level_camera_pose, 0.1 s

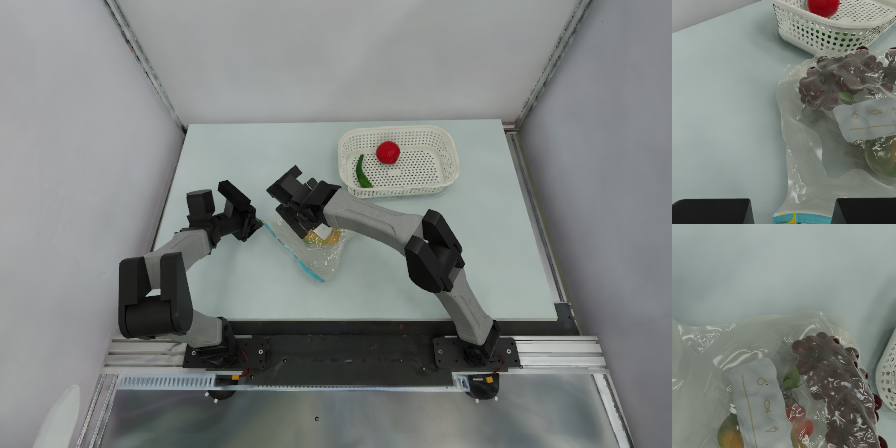R -80 847 503, -16 80 57, 77 -27 59, 72. L -249 888 516, 59 52 61, 72 -1 -69, 11. Camera 955, -3 87 50, 100 3 0
R480712376484580557577473559072 L438722379559552561572499431011

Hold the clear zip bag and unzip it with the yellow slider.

R481715375485583554576475560073 L439722379561552560571498430000
